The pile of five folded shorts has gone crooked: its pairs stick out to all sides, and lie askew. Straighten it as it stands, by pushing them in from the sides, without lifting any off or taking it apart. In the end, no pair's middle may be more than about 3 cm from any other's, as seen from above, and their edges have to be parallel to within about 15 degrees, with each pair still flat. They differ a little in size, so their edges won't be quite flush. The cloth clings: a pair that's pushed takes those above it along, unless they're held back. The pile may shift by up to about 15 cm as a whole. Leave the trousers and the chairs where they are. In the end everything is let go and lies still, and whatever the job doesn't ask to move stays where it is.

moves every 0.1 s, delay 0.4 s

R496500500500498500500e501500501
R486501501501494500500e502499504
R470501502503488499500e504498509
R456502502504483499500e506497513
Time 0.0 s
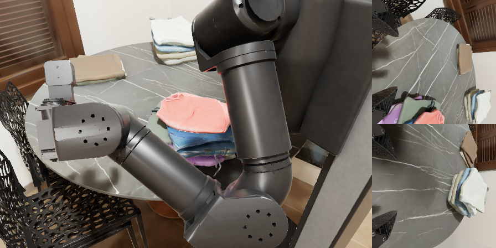C538 R603617534432559543555502584092e632608432 L436611386480557580598503522092e527597316

R444504498505478499500e508496518
R437508491505474500500e509494520
R432511482504471500500e510493523
R432515474504469500500e511491525
R435519465504469502500e512489526
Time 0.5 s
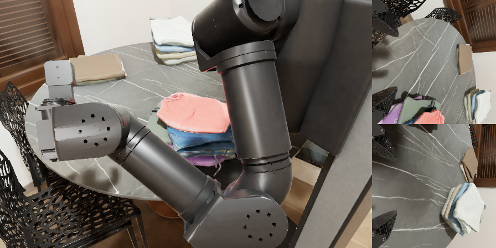C538 R589618534425558531537497593092e634607435 L436611386480557580598503522092e527597316

R444524457501470502500e513487525
R455529450499471502500e514486526
R468531449498474503500e514484525
R483534449496478503500e515483523
R498535452494482502500e515482521
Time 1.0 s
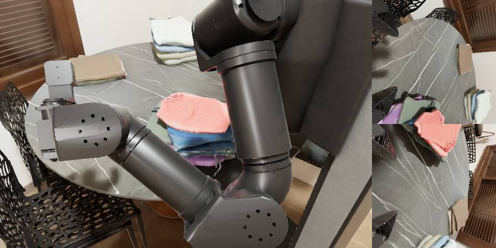C538 R555624521417555493484488598092e640602447 L436611386480557580598503522092e527597316

R510535459493486501500e514481520
R520533468493490500500e514481519
R529531476494494500500e513481516
R534528485494497499500e513481514
R537525492495500498500e512482512
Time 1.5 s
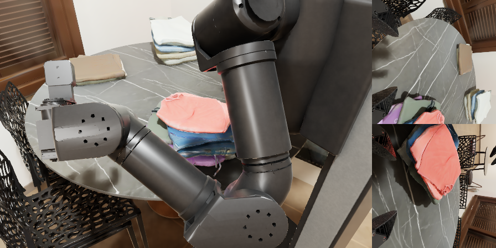C538 R544639496423547456446490584092e647594459 L436611386480557580598503522092e527597316

R537520499497502498500e511483510
R535516502498502497500e510485508
R530512505499503497500e508488506
R522507505500503498500e506491504
R514505503e503495502
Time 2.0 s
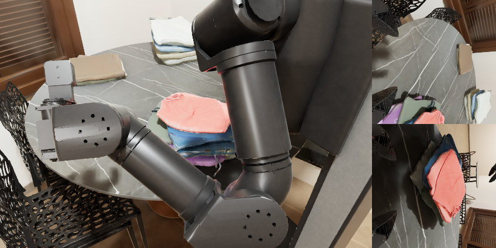C538 R559651487426541447441498581092e654585466 L436611386480557580598503522092e527597316

R506502501e500499501
hold
hold
hold
hold
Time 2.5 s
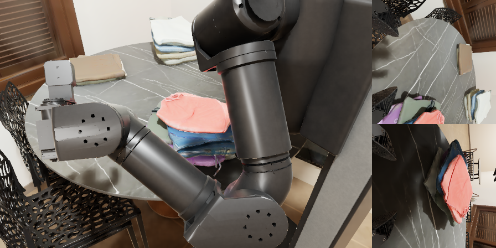C538 R571656488425542449444500583092e657580468 L436611386480557580598503522092e527597316

L500501502500501500500e498500500
L501504509501504500500e494501501
L502508519503509499500e488502502
L505512529505514498500e481502503
L507516535505517498500e476502503
L510520538505519498500e472502504
L514523539505521498500e469501505
L518527537505522498500e467500506
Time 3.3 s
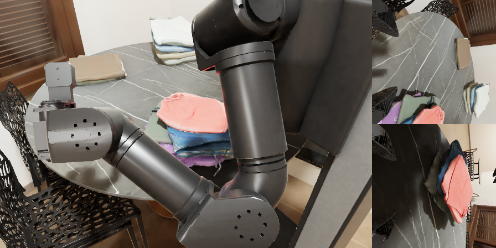C538 R571656488425542449444500583092e657580468 L437614391488554583599502513092e524597316

L521530532504523498500e465498507
L522533525503523498500e463496508
L521534517502522498500e463494509
L520536508500520498500e464492509
L516536498499519500500e465490508
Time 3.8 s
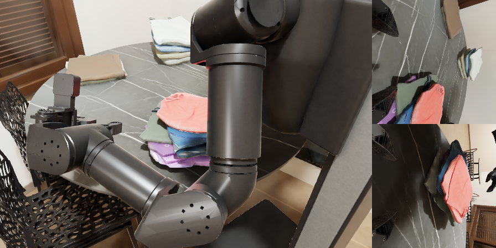C538 R571656488425542449444500583092e657580468 L444624410521546586597501476092e509597318

L513535489498517501500e467488507
L508533481496514501500e471487507
L504530475495512501500e474487507
L499525473495511502500e476488506
L497521472496509502500e480489505
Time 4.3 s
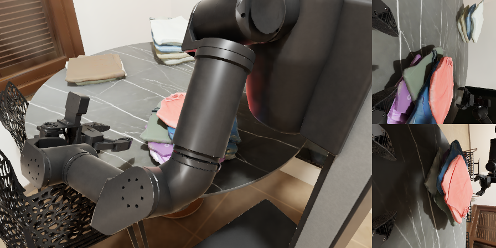C538 R571656488425542449444500583092e657580468 L454641415552544574581502442092e491594322

L495516475496506502500e485490504
L496512480496504502500e490492502
L497506488498502502500e494495501
L499502495e497498501
hold
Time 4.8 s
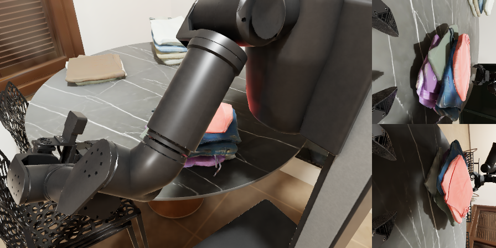C538 R571656488425542449444500583092e657580468 L455653403563550559568501427092e479588325

hold
hold
hold
R494501502503497499500 L501501499499497500500
R488503503505495498500 L502501499498494501500
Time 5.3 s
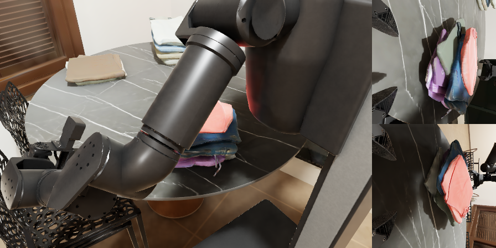C538 R571656488425542449444500583092e657580468 L454656398564553556566500425092e477585324

R484501504506494499500 L503501497497493502500
R484501502506494498500 L504500497497493503500
R489501502504496499500 L504500497498496502500
R488500502505496499500 L504500496498496501500
R488504502506495498500 L503501497497494501500
R483501503506494499500 L505501497496493502500
R483502503506494498500 L505500497496493502500
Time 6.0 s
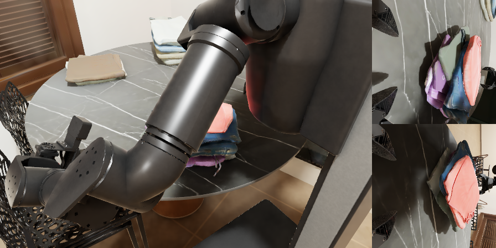C538 R566657490431550447437495577092e654580471 L454656398556556561574499433092e481582316

R489501502504496499500 L504500497498496501500
R489500501504496499500 L504501497498496501500
R488503501506494497500 L504501498497494502500
R483501502507493498500 L507500497496493502500e510489485
R483501503506494499500 L507500497496493501500e510489486
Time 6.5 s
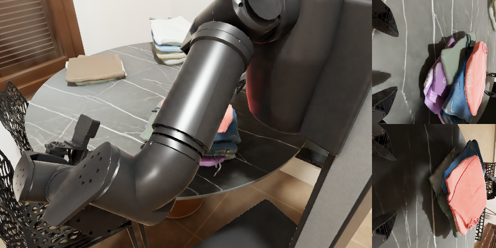C538 R560658492438557446430490571092e649581474 L456656397547561564581498442092e485578308

R489501501504496499500 L506500497498496500500
R490502501504496498500 L505500498498496501500
R487502502506494498500 L505501498496494501500
R483501502506494499500 L507500497496493501500
R484501502506494498500 L507500497496493502500
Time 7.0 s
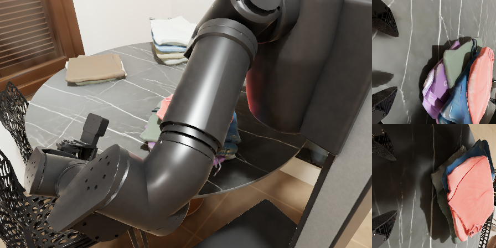C538 R554659493445564447423486563092e644582476 L458657396538566565587497451092e490574302

R490501501504496498500 L505500498498496501500
R488500501504496499500 L505500498498496500500
R487503501506494498500 L505502497496494501500
R484502501507494498500 L509501497495494501500
R484501502507494498500 L509500498495493501500
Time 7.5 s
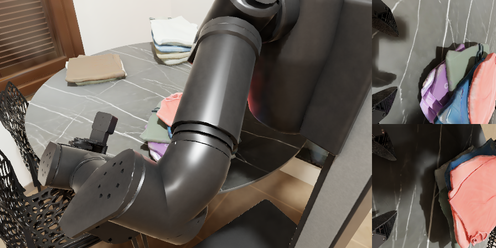C538 R549660494452571449418483554092e639582479 L460658395530571564592496462092e495572298

R488500500504496499500 L506499499497496500500
R488499501504496499500 L507499498498496500500
R488501502506494498500 L507501496496494501500
R483500501506493498500 L510502497495494500500
R484500502506494497500 L509501498495494500500
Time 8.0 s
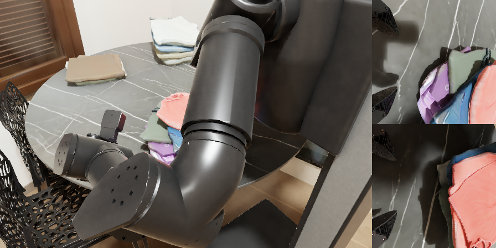C538 R543661495459578453412481544092e633582481 L463658394522576561596495472092e500570296

R490500501504496499500 L507500499497496500500
R490499501504496499500 L510500499497497500500
R488501502506495498500 L511502497495495500500
R482500501507494498500 L513502497494494499500
R484500501507494498500 L513501497494494499500
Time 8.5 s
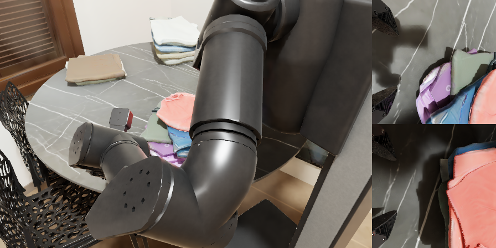C538 R537662496466584457408481534092e626582483 L466659392515581557598494483092e503570294

R489499500504496499500 L509500501498497500500
R490500501504496498500 L510500502498498500500
R489502502505495498500 L512502497495496500500
R485500500506494498500 L515501499494496499500
R486501501506494498500 L516501500494497499500
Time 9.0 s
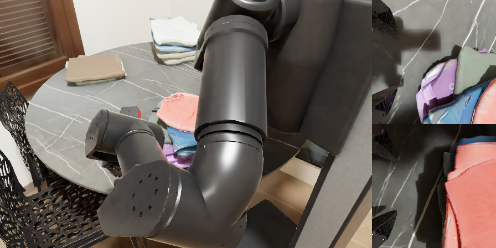C538 R531662497473589463405481524092e619582484 L471660390511586550599492493092e506570294

R487500500505495499500 L513500502496498500500
R490500501504496498500 L513500501497499500500
R491501501504496498500 L514501500496499500500
R489501501505496499500 L515502500495499499500
R490501501505496499500 L515501501496499499500
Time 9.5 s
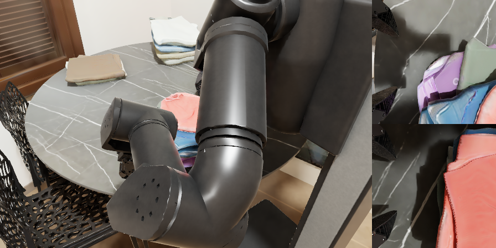C538 R525662498479593469402482513092e612581485 L477662388508591542600491500092e506573295

R489500500504496499500 L515501501496499500500
R488500501504496498500 L516502500495499500500
R492500500503497499500 L512501502
R492501500503497499500 L511499503498501500500
R492503501504497499500 L513500500496502500500
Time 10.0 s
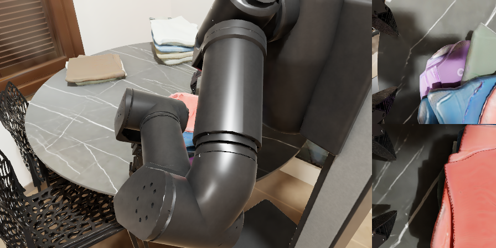C538 R521663498483595475401484505092e607580485 L483663386507594533600491504092e506577298

R489502499504496499500 L515499502496503500500
R490503500504496499500 L515499502496502501500
R490503501504496499500 L515500502497502501500
R490503501504496498500 L516500501496502500500
R490502500504496498500 L512499500494502501500e454495516
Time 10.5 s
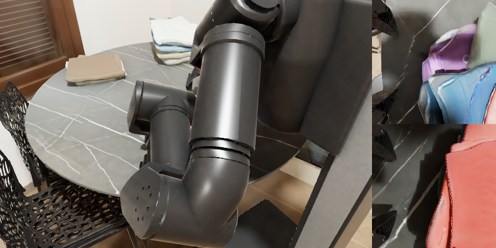C538 R517663499487597480401487498092e601579485 L490663385507596525600492504092e504581302

R490502500504496499500 L506500500493502503500e453496520
R491503501505496499500 L508501500493503503500e459499522
R490503500505496499500 L511501500494504502500e468502522
R489503499504496499500 L511503500495504502500e479505520
R489503500504496499500 L512505500496503502500
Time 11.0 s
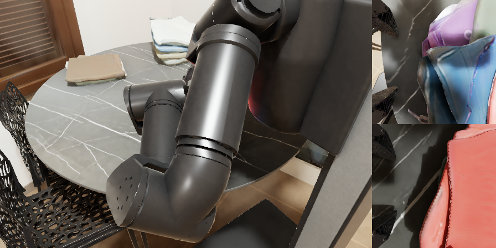C538 R512665499491599486401490491092e594578484 L499664386508598520600492500092e497582305

R490502501504496499500 L515505500496503501500
R491502500504497499500 L515504502497503500500e485503516
R490502501504497499500 L513505502497504501500e480498516
R489502500504496499500 L512505499496505502500
R489502500504496498500 L515505500496504501500
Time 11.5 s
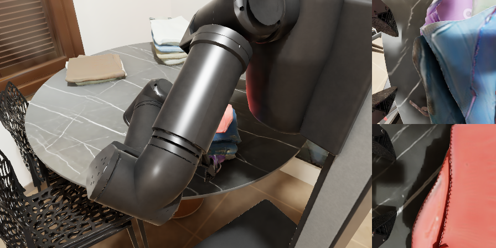C538 R508667499494600493402493483092e588577482 L505665385505599511600496495092e486584314

R490502500505496498500 L515505502497504501500e488504519
R489502501505495499500e485491497 L516505502497504502500e486503521
R489502501504495499500e484490496 L514504500496505503500
R493501503504497498500 L512504500497503501500
R496501495 L505503505e489499513
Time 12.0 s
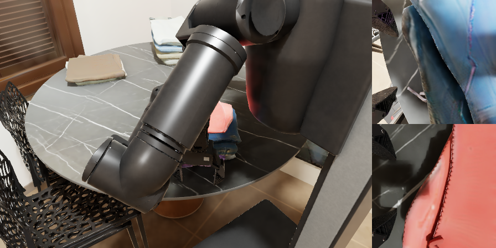C538 R504668500497600500403497477092e581575480 L511667386503600505599498489092e481587322

R499501488 L499501508e484494514
R501501484 L495501509
R502501484 L497501509
R501501488 L498501507e489495512
R501502484 L498501508e485493513
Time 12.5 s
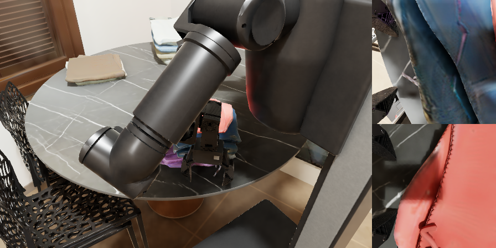C538 R500668499499600505404500472092e576572478 L516668387501600501599500484092e477588330

R501503480 L496500508
R500502479 L496500511
R500502477e506502502 L496500511
R500503481e504500502 L497500509e488493512
R500502481499497500500 L496500512e486492515
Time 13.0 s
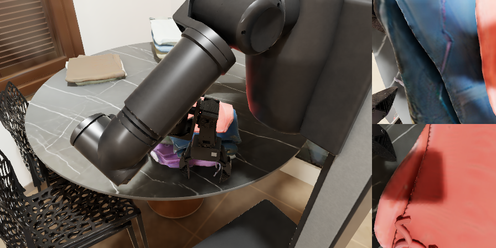C538 R501668494499600506404501473092e580575479 L515669390500600500599500484092e471586335

R501502480 L493499515
R502503477 L493499518
R503504476 L495498519
R503505481 L496498517e493497513
R502505485 L491498518502500501500e490494515
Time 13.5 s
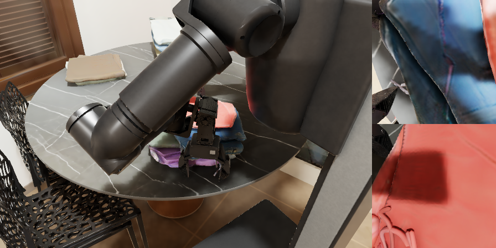C538 R501668488498600506404500474092e582577479 L515669392501600499599499484092e468585340

R503504487499497500500 L486497521502501501500
R503504486500497500500 L483498525503500502500
R502505486500497499500 L479498527503500503500
R502505485499496499500 L481497524502500503500e491492517
R501505484499496500500 L481497525503500503500e489491518
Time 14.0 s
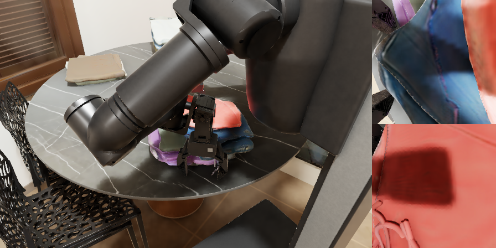C538 R501668484498600507404500474092e584578479 L514669393503600496598497482093e465584344

R500500500500500500500 L500500500500500500500
R500500500500500500500 L500500500500500500500
R499500497 L508500496
R499500497 L504500498
R499500497 L503500499
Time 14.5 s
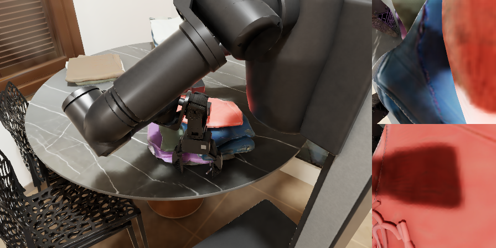C538 R502668484498600509404500473092e585579479 L510670396503600494598496480092e463582348

R499500498 Le504504498
R499500498 Le504504498
R499500497
R499500498
R499500498
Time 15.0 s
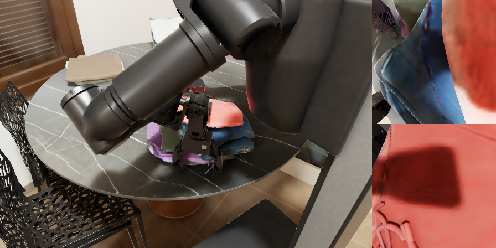C538 R502668484498600509404500473092e585578479 L510670395503600494598496479092e462581348

R499500498
R499500498
R499500498
R499500498
hold
hold
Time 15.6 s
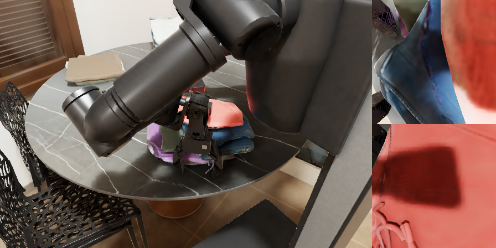C538 R502668484498600509404500473092e585578479 L511670396503600494598496480092e463582348

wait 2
R501497498500502500500 L496499503502494501500
R501494497499504500500 L492498507505488501500
R502493497499504500500 L489498508506486501500
R503493497499505500500 L486497511506486502500
R504494498499505500500 L484496513506486503500
R504494498499505499500 L485496513507485503500
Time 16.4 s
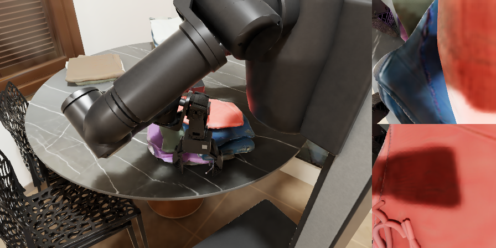C538 R502667483497600509403500474092e585579479 L510670396503600496599496485092e463581346

R505496496500504499500 L490497511510490502500
R506498494500503500500 L495497508513496502500
R507500492499503500500 L496496508514497502500
R508502489499503499500e505499503 L496495508514497502500
R504502485e500498501 L496495508516500502500
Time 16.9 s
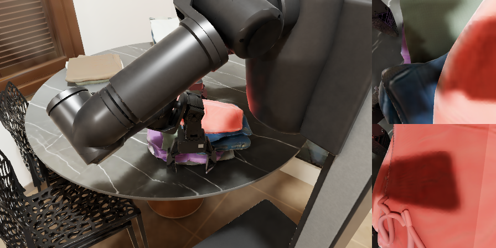C538 R502663481498600508402500481092e587579480 L505669400501600507600499509092e462576337

R499501482500499499500 L497495508517502501500
R497500486 L499495505510502501500
R494499483 L498496504510502501500
R494499481500500500500 L497496507515503501500
R495500484 L498497503510501501500
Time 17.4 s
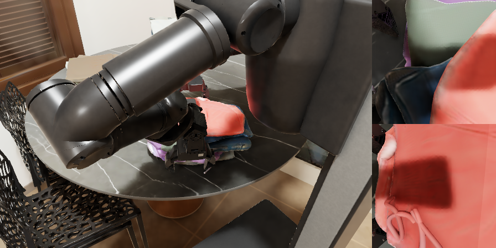C538 R504662479499599510401500486092e589580480 L504668402497595532599499511092e461566326

R497501485499498500500 L497499499
R496502483498497500500e493496500 L496498501
R495502481498497499500e491494500 L495498501
R494501479498496499500 L495498502502499500500
R493500478498496500500 L495498503
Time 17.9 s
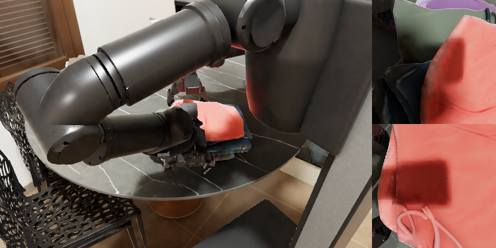C538 R501661475498599512401500486092e586580478 L503667404497588548600499507093e461559320

R494500479498496500500 L495497503
R496496481499499500500 L495496506
R498491482501502500500 L495495509503500501500
R498487481501503501500 L496495510503501501500
R497490482e495495501 L496495510503501501500
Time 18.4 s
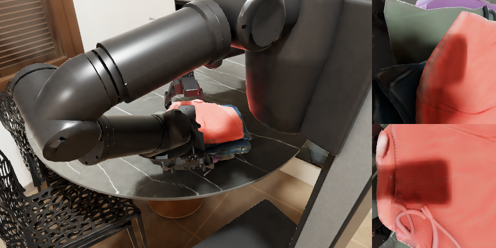C538 R499661470498599512402500482093e583578478 L502668401498588547600498507093e461557320

R502497493e497492505 L495494506
R503500502 L495493502503499501500
R504501509 L497494497
R504501514 L498496493
R504501519 L498498490
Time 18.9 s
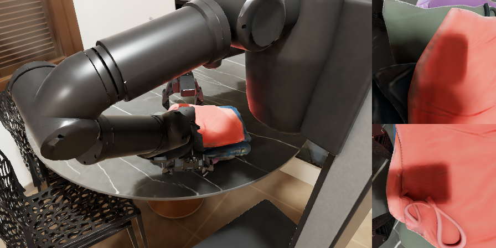C538 R497656467497599515401499486093e581577478 L502668400498588547600499506093e460556320

R503499523501503500500 L499499488
R502498524501503500500 L499499486
R502498521e502490508 L500499488
R505498520499504501500e507491510 L498499492500502500500
R509499521498505502500 L497498494501503499500
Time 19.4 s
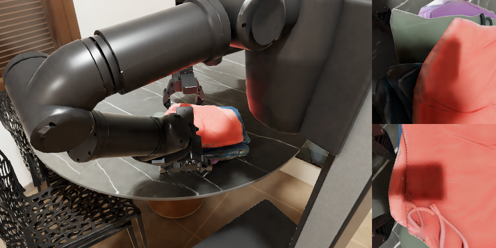C538 R498657469497599512401500483093e582575480 L500666398497587550600499507093e460552319

R511500521496506502500 L495498494502503499500
R510499518496506502500 L494499493501503499500
R510499518496506501500 L495499493501503499500
R510500517496505501500 L494498495502503500500
R506500515498504501500 L497500495
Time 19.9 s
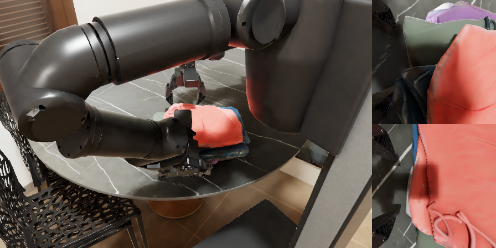C538 R500656476496600509401497487093e585573484 L499665394499586551600499505093e459547319

R508501515498505501500 L496499497501503499500
R510500514496505502500 L495497499502504499500
R513500518495506502500 L491497498502504500500
R512500518495506502500 L493497498502505499500
R512500518496506502500 L492497498502505499500
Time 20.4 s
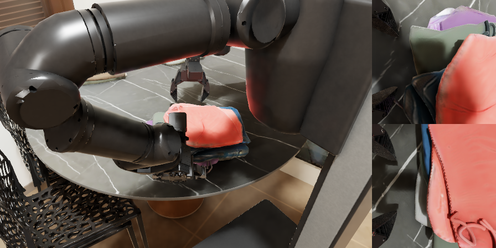C538 R504656481494600501400494493093e592573486 L497665392503585553600497500093e458543319

R510501516497505501500 L493498498502503499500
R510501514496505501500 L493499499502503499500
R512500515495506501500 L493499499502505499500
R515501518495507501500 L490499499503505500500
R514501517495507502500 L489499500503505500500
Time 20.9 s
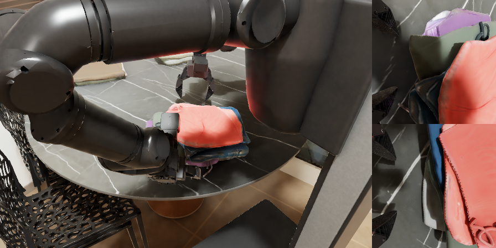C538 R508656486490599493401490500093e599573489 L494663392508582556600495492093e457538319

R514501517496506502500 L491500499502505499500
R515501516495506502500 L490499500503505499500
R515501515494507502500 L489499501504505499500
R516501516495508501500 L489499500503505499500
R516501515495507501500 L490499500503506499500
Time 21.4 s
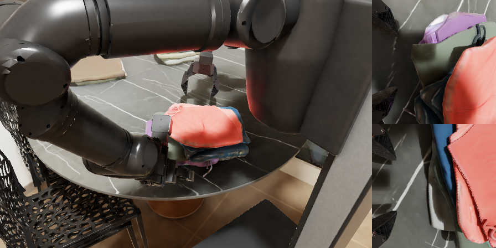C538 R513656489485598483401487509093e606573490 L490663391515580558598494484093e457536320

R513501513496505501500 L491499501503505500500
R514502513496506501500 L490499501503504500500
R515501511494507502500 L492498502503505499500
R518502513494507502500 L489498502503506499500
R518502513494507501500 L489497503504506499500
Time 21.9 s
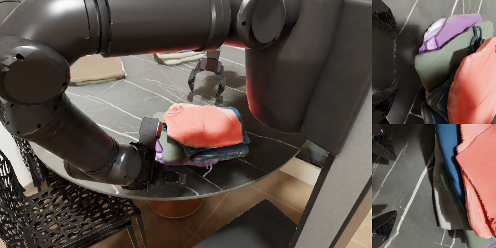C538 R519656493480594474403484519093e613573490 L486663391523576561596492474093e457535320

R514501511496506500500 L491498502503504500500
R514501510496506501500 L493499502503504500500
R516501508495506502500 L492497503504505499500
R520503510494507501500 L489498502504506499500
R519502509494507501500 L489498502503506499500
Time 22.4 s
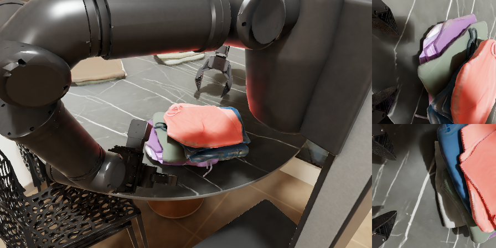C538 R525657495474590466406483529093e619573490 L482662391530572562593492465093e457536320

R514502509497505501500 L492498502502504499500
R514502507497505501500 L492497503503504499500
R515501505494506501500 L492497503504505499500
R519503506494507501500 L490498503504505500500
R520503506494507501500 L490498503503506499500
